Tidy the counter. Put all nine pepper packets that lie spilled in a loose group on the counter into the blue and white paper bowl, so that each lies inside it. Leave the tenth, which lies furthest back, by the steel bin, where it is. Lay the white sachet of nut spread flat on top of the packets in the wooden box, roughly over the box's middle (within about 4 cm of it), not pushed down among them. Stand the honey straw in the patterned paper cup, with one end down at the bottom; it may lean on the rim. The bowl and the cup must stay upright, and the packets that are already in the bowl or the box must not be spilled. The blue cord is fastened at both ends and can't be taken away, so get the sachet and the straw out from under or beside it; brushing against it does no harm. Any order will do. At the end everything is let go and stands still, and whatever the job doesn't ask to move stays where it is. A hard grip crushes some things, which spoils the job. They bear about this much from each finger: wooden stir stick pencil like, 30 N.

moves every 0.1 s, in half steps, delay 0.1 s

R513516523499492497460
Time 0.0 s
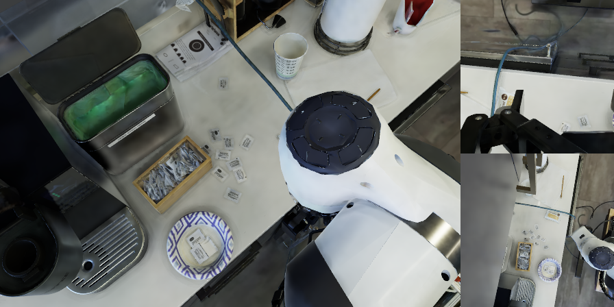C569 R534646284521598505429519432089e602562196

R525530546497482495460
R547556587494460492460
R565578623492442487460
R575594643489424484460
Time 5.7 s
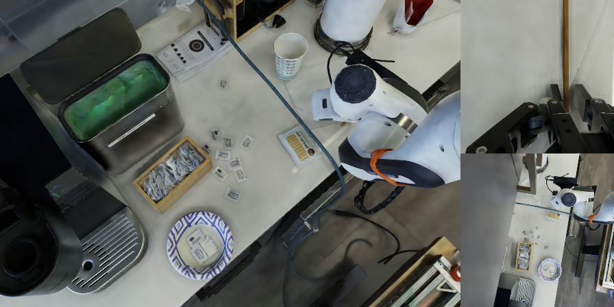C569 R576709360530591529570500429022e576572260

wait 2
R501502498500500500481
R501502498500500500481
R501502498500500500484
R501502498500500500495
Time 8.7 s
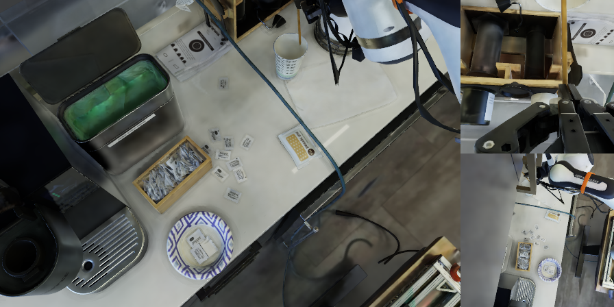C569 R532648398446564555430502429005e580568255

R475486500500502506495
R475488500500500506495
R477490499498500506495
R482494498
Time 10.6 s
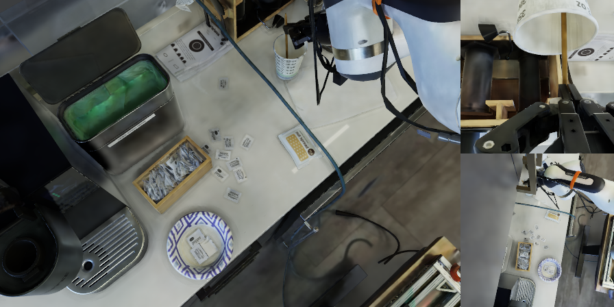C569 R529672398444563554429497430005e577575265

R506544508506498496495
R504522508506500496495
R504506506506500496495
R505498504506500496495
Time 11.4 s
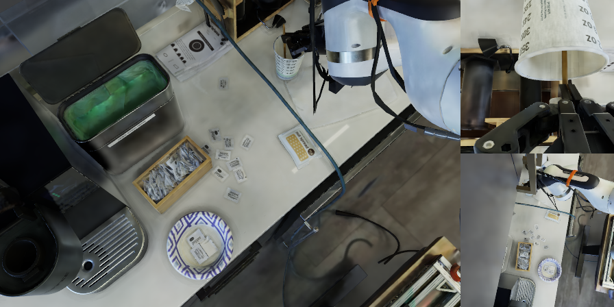C569 R529677399444562555429498430005e577577268

hold
hold
hold
hold
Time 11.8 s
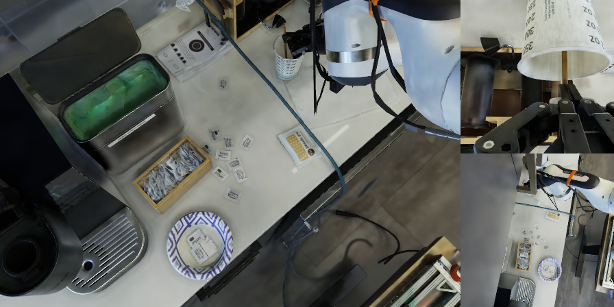C569 R529677399445562555429500429005e577577268

R501500498500500500530
R501500498500500500530
R516478482500500500528
R532458468500500500518
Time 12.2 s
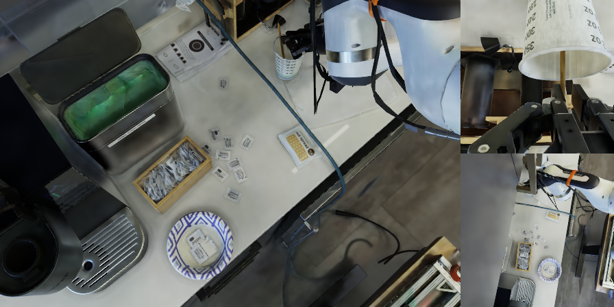C569 R529677399445562555429500429026e577576267

R543438422493502496509
R550424375486504491500
R525450337470510482540
R509470351472510484540
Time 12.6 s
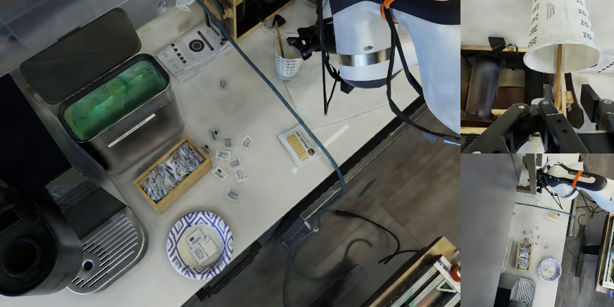C569 R535670391448567554428501430038e579571260

R491500349466514480540
R489516374470514482540
R491526381466516480531
R495526389466518480522
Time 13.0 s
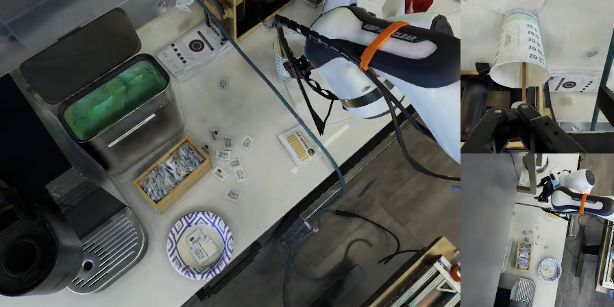C569 R531670374458579545426499433076e579565248

R492528384461520477512
R497524389463520477500
R490530364454522474500
R501524384461520479500
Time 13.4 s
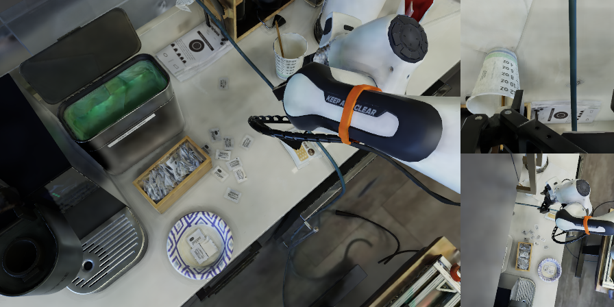C569 R527675360472590534421499438088e579563243

R499528363453524470500
R497554356448526466500
R494582346444528460500
R501618391456524468500
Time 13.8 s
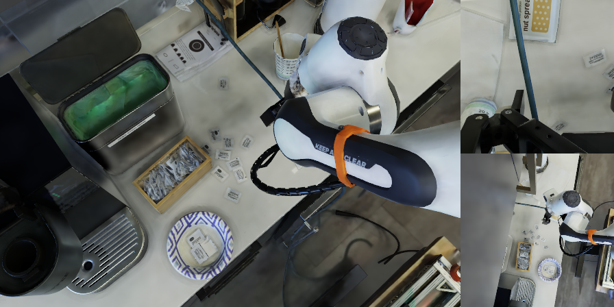C569 R524682341489598513416498445088e578563241

R508648439468520475500
R537644496480516483500
R561628531487512487500
R573586558494510494500
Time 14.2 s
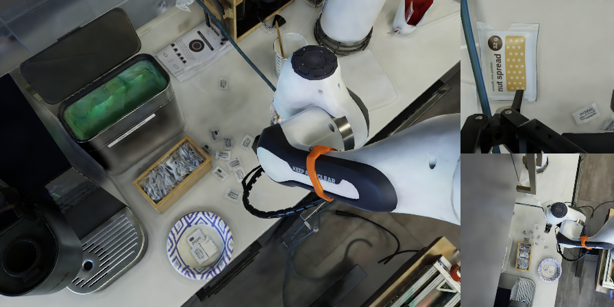C569 R525701333498600501413499450088e574566248

R579552566497508495500
R563534552497504495500
R543530535
R525528519
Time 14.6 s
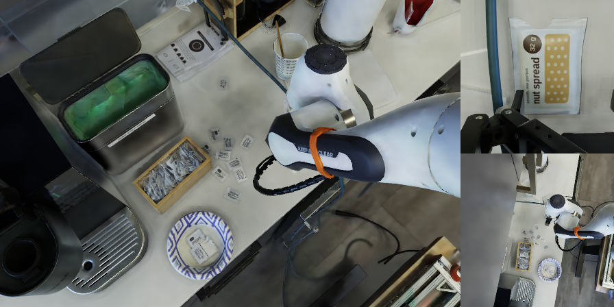C569 R534708341499600501412499453088e573570256

R518528510
R516526508
R517524506
R520522503
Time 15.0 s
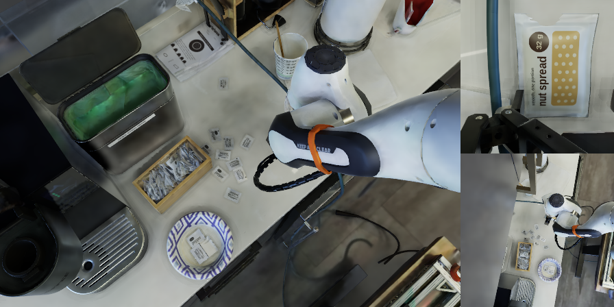C569 R534710342499600500412499452088e573571258

R521520501
R523518501
R523514501
R523512499
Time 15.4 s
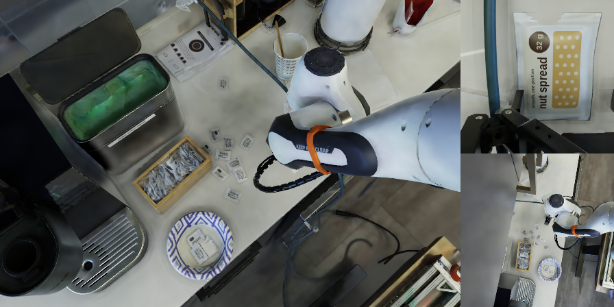C569 R534712342499600500412499452088e572572259

R523512499
R523512499
R523512499
R522510499
R515508499
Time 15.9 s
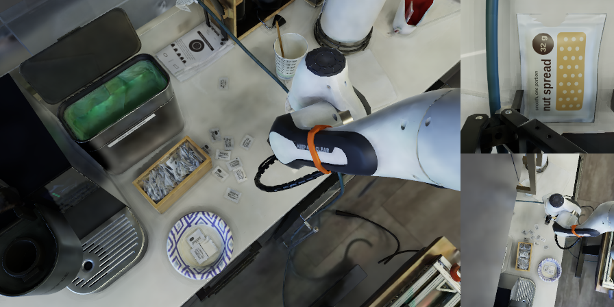C569 R536713342499600500412499453088e572572259

R508504496
R503502497
hold
hold
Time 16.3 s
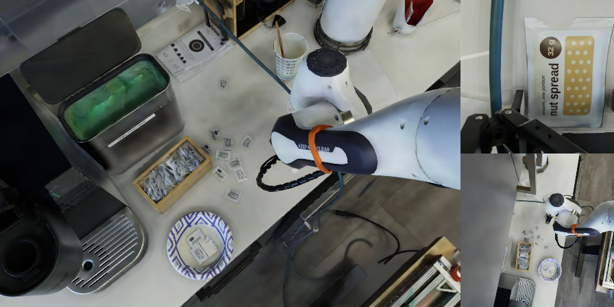C569 R537713342500600500412500453088e572572259

hold
hold
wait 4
R501498498500502500460
R501498498500502500460
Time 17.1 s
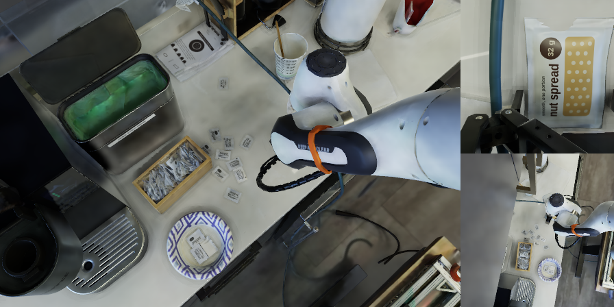C569 R537713342500600500412500453085e572572259

R501498498500502500460
R503504497500500500460
R503504497500500500460
R503504497500500500460
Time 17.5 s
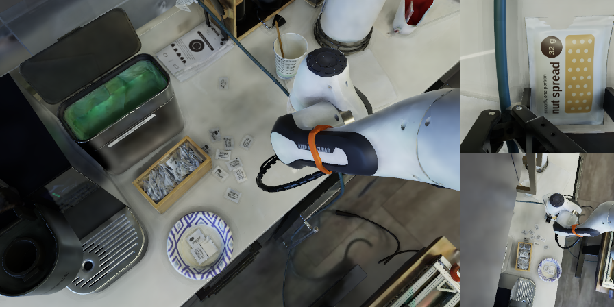C569 R536712342500600500412500453074e572572259

R493484489500500500460
R485462482
R446442454
R408424427
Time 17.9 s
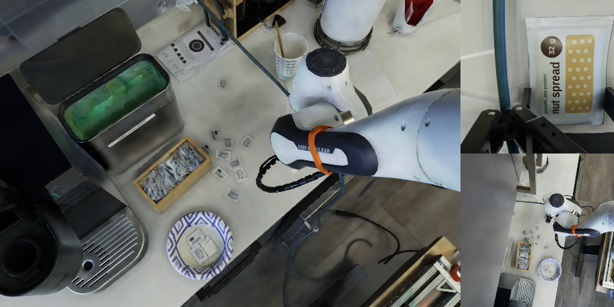C569 R535711341500600500412500453074e572571257

R373410420500468500490
R355404418499438502490
R363408431497410501490
R379416447497392501490
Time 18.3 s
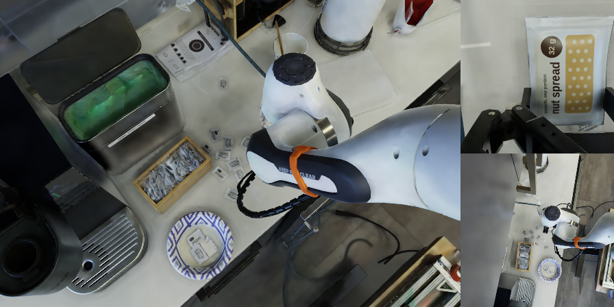C569 R516701330500600501425500434074e570568251

R394424465498382499490
R400432471498378499490
R399438473498376499490
R396440472498376499490
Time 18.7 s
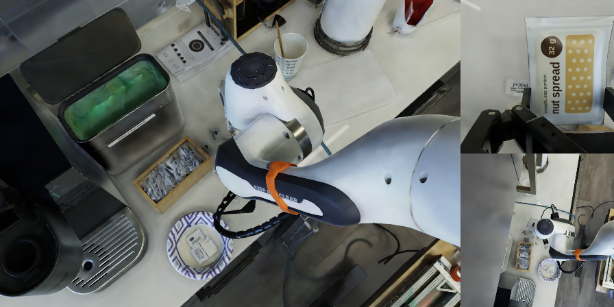C569 R501692325500600501474501403074e569567247

R388448469497374501490
R380456468497374501490
R361470467497376501490
R346480463496376501490
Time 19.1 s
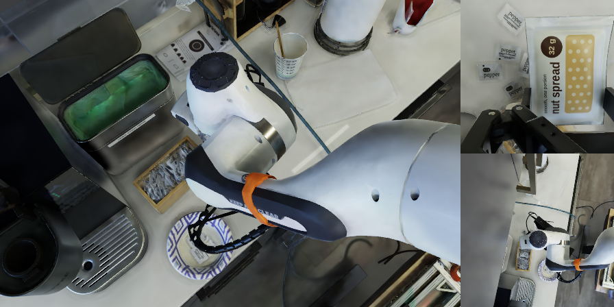C569 R487686320500600502536501407074e565568247

R334490460496408501490
R328498460496440501490
R352520470496468501490
R379540477496482501490
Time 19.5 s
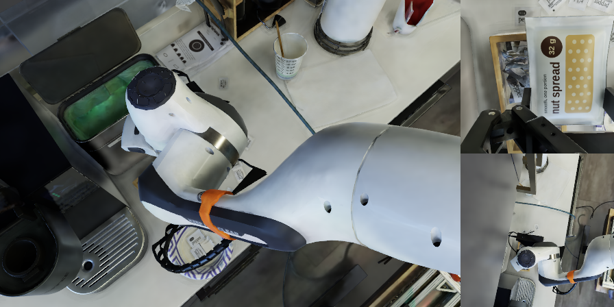C569 R466686313500600502568501426074e558573252

R421546491496490501490
R450544498496496501490
R465522503
R470502503
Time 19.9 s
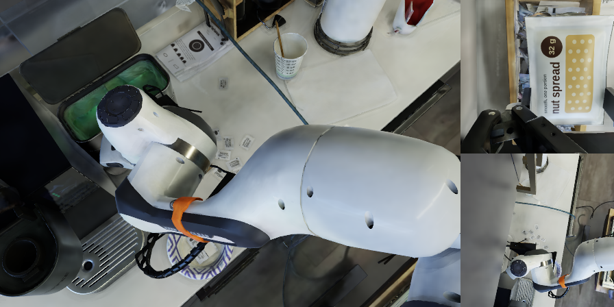C569 R459695312502600500571499429074e552579256

R472490503
R475488500
R475488498
R478490497
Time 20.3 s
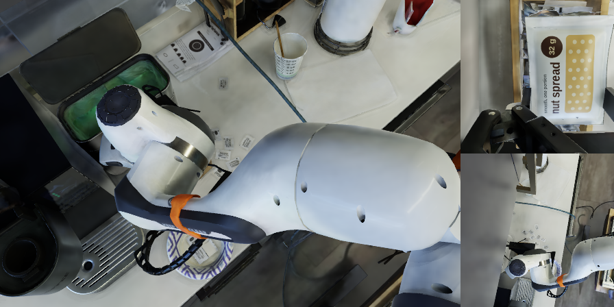C569 R458694313501600501571499429074e551580257

R483494494
R489498494
R496500494
hold
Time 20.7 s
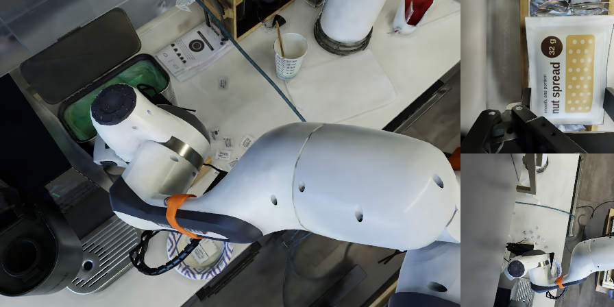C569 R455694313500600501571500429074e551580257

R503500497
R505498497
R504498499
R505498497
R503498499
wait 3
R503498499499500502514
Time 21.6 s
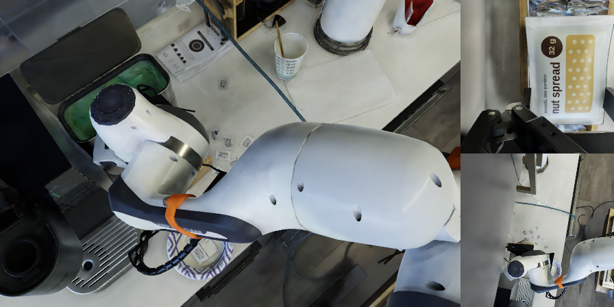C569 R455694312500600500571500429074e551580257

R503498499499500502514
R520482511500500500514
R537468521500498500508
R584474547500490500500
